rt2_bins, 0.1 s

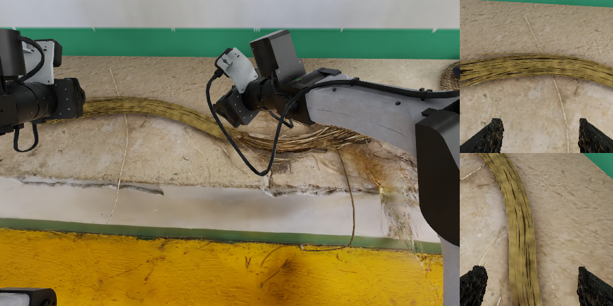R 450 48 131, 46 64 -62, 83 -56 4, 67. L 378 345 207, 73 9 -68, 10 -99 -3, 55. Camera -24 -15 646, 54 8 -83, 7 -100 -5

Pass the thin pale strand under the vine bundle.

0 121 107 135 127 131 114 72 123 131 137 128 132 127 93
